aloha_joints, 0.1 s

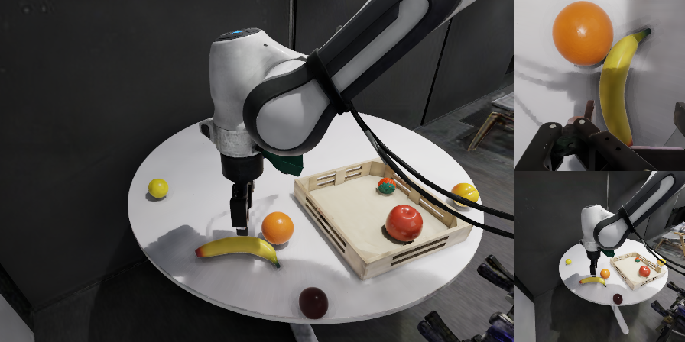R joints 4 41 26 -99 -23 135 -9, 595 310 108, 0 2 -100, -77 64 1, 77. Camera 199 536 531, 69 -45 -56, -56 -82 -3
[0.074, 0.723, 0.452, -1.720, -0.398, 2.363, -0.154, 0.87]

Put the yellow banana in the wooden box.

[0.096, 0.775, 0.438, -1.646, -0.421, 2.327, -0.184, 0.88]
